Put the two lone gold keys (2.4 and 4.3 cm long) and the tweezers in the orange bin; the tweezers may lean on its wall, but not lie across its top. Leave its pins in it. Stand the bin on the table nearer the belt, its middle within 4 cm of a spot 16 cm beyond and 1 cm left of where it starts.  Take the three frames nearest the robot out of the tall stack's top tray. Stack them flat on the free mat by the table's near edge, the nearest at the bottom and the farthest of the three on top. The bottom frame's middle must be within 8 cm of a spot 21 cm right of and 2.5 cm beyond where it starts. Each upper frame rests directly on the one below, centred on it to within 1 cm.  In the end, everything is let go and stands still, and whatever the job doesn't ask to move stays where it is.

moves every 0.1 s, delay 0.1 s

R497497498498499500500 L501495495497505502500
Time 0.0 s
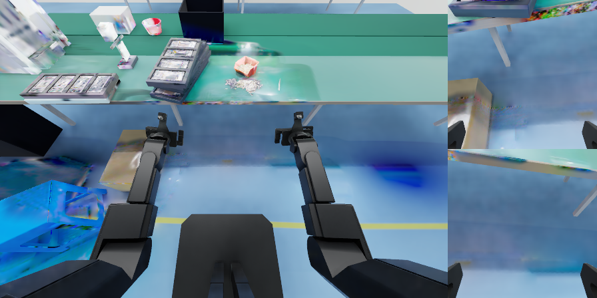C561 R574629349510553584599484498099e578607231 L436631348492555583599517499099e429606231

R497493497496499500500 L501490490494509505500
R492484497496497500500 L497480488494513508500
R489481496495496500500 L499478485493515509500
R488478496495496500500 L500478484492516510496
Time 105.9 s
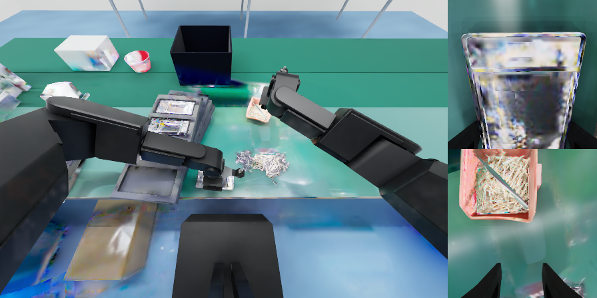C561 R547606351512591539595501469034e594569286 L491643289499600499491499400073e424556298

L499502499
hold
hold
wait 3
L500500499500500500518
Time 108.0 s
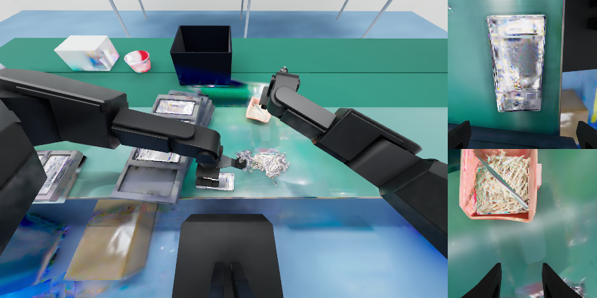C561 R547606351512591539595501469034e594569286 L488617289498600497490496401089e416540300

L476443515503500498500
L465450517503500498500e463443482
L459468520503497499487e463451478
L458483520503498501487
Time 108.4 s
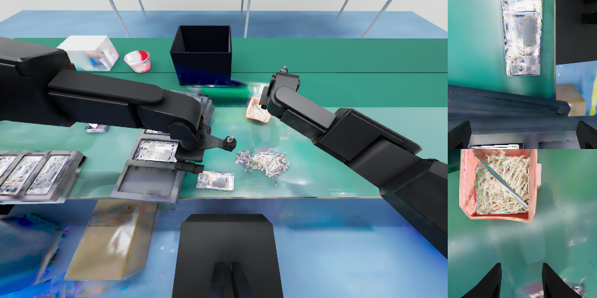C561 R547606351512591539595501469034e594569286 L479597293500600498489498401086e405524296

L461497512500498501494
L471498512501496501500
L471496517502496500500
L467496517e481484481
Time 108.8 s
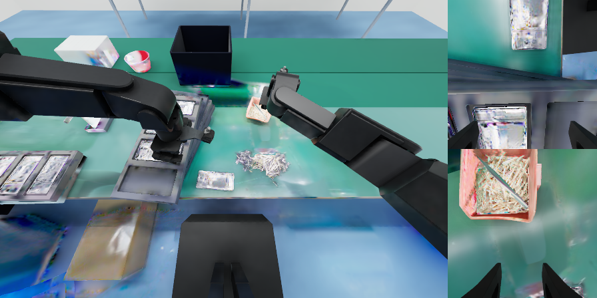C561 R547606351512591539595501469034e594569286 L467595296500600497487497401076e395517288

L457497521502495501500e477483476
L467496518502495502500
L470499515502496501500
L469501514
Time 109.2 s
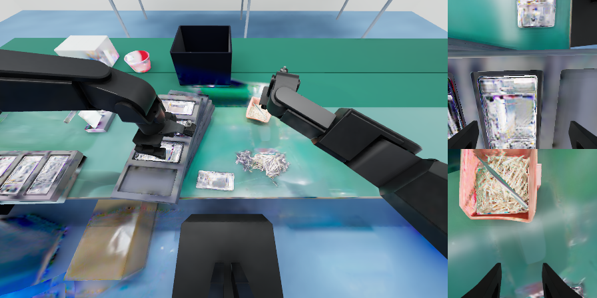C561 R547606351512591539595501469034e594569286 L456595300500600498487498401076e389513282

L464500516501495501500
L469500516501495501500
L481498513502497500500
L488503508502497500500
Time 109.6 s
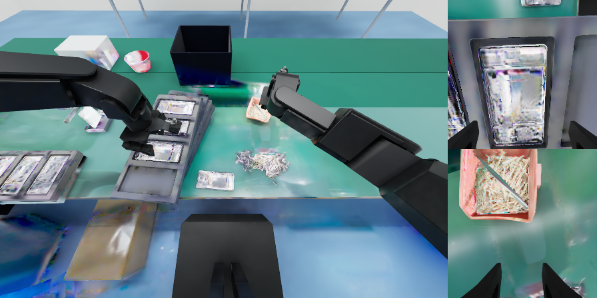C561 R547606351512591539595501469034e594569286 L447597304500600497487497401076e385512278

L492507506502498501500
L492509503
L493510501
L494510500
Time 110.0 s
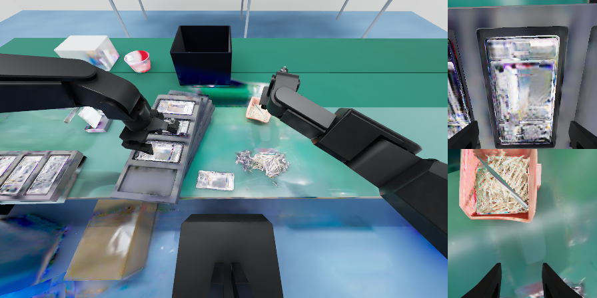C561 R547606351512591539595501469034e594569286 L445599306500600500488500401076e384513277

L495509502
L495508501
L495508502
L496506501
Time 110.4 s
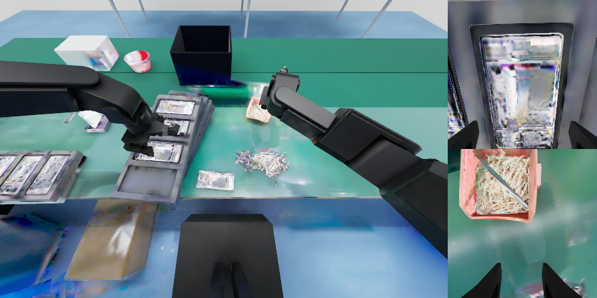C561 R547606351512591539595501469034e594569286 L444602306500600500488500401076e384515278

L496503501e497506497
L497501501
L498499503
L498497506
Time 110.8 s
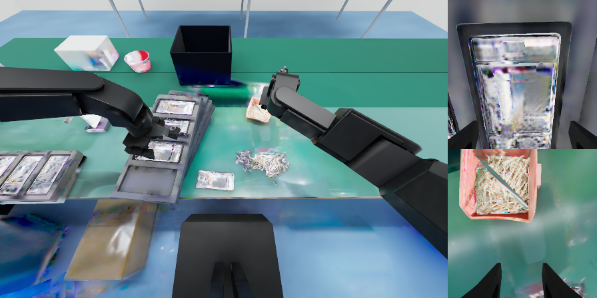C561 R547606351512591539595501469034e594569286 L444604305500600498488498401076e384516278

L498497506
L498497504
L498498502
L498499501
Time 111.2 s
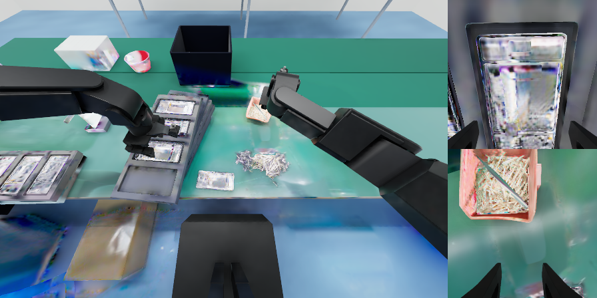C561 R547606351512591539595501469034e594569286 L444604306500600499489499401076e384516278

hold
hold
hold
L498505500500499500500
L498509500
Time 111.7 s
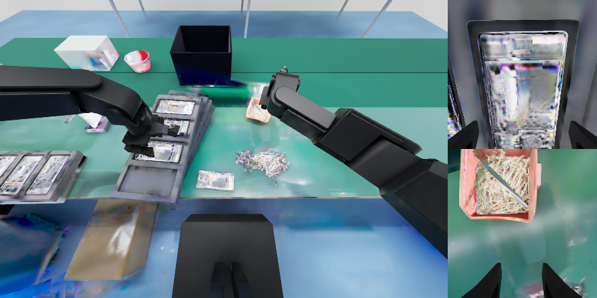C561 R547606351512591539595501469034e594569286 L443603306500600500489500401076e384516277

L498511498
L499510498499499499500
L500509498
L500509498
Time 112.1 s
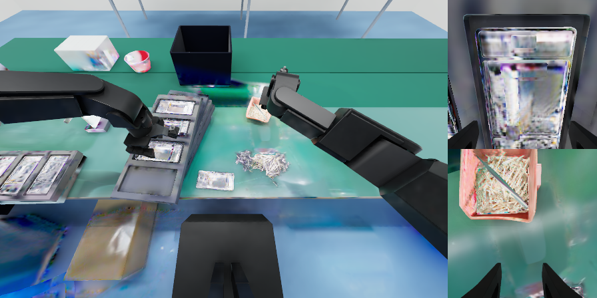C561 R547606351512591539595501469034e594569286 L442606307500600500490500400076e384518277

L501508498
L501507498
L502506498
L502505498
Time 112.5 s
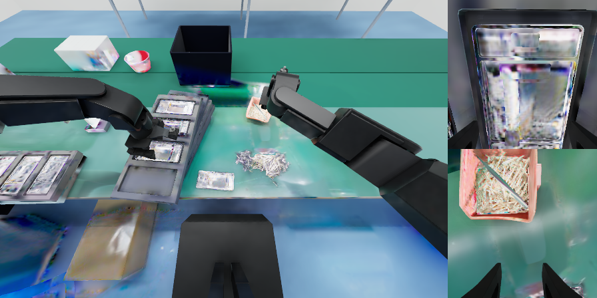C561 R547606351512591539595501469034e594569286 L442608307500600500491500400076e384519277

L502503498
L503503498
L503503497
L503503497
L502502498
L502501498
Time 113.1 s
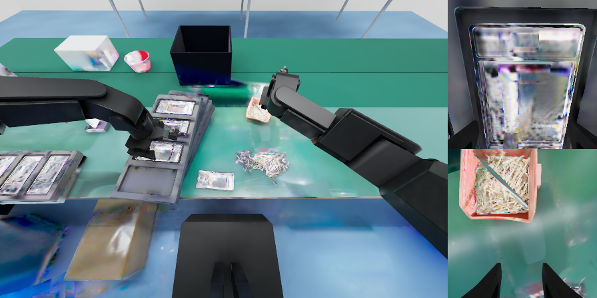C561 R547606351512591539595501469034e594569286 L442609306500600500491500400076e384519277

L502501499
L502501499
L502501499
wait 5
L500501500
L500503500
L500504499
L499504499
L499503500
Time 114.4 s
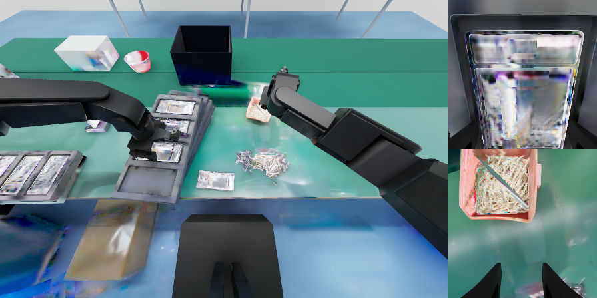C561 R547606351512591539595501469034e594569286 L443610306501600499491499400076e384520278

L499503501
L499503501
L498502501
L498501501
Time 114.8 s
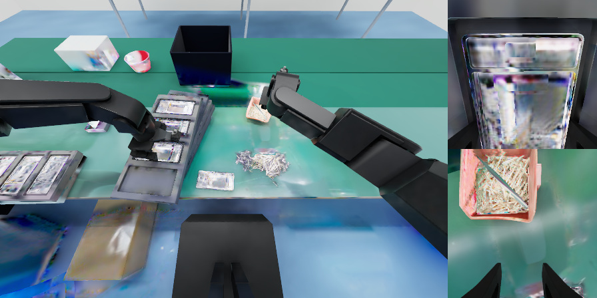C561 R547606351512591539595501469034e594569286 L443611306501600499490499400076e385520278

L497501501
L498501501
L498501501
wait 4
L500500500500500500487
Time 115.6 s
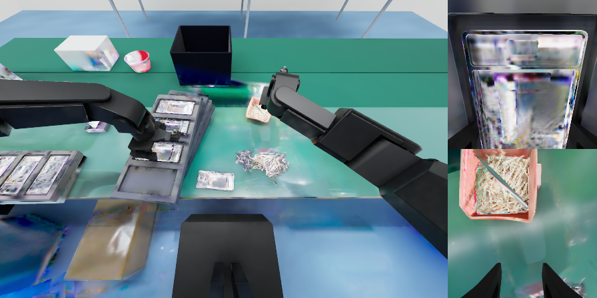C561 R547606351512591539595501469034e594569286 L442611306501600499491499400076e385521278

L500500500500500500487
L500500500500500500490
L500500500500500500490
L500500500500500500490
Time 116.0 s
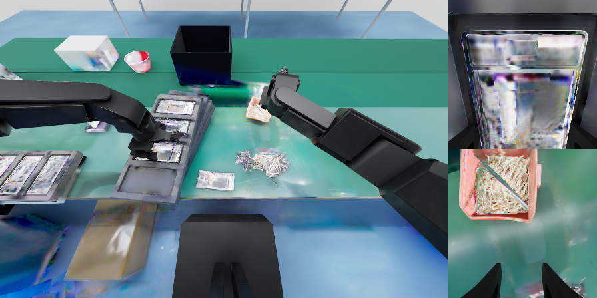C561 R547606351512591539595501469034e594569286 L442611306501600499491499400073e385521278

L500498500
L500496500
L500494500
L500493500
L500491500
L500490502
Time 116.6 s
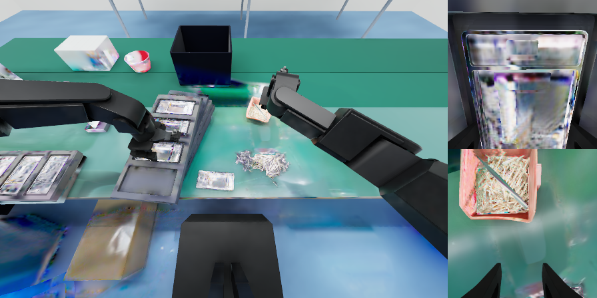C561 R547606351512591539595501469034e594569286 L442611306500600499491499400073e385520278

L500484503
L500480502
L500472502
L499468501
